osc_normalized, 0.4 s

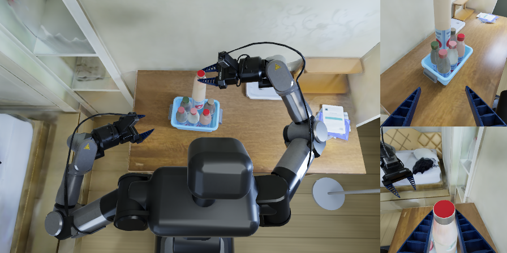R 456 -1 447, 8 92 -37, 100 -8 1, 32. L 303 226 309, 50 -71 -50, -82 -57 0, 71. Camera -12 35 1261, 30 1 -95, 1 -100 0

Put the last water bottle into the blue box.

[-0.012, 0.001, -0.543, 0.000, 0.000, 0.000, 1.00, 0.000, 0.000, 0.000, 0.000, 0.000, 0.000, -0.42]
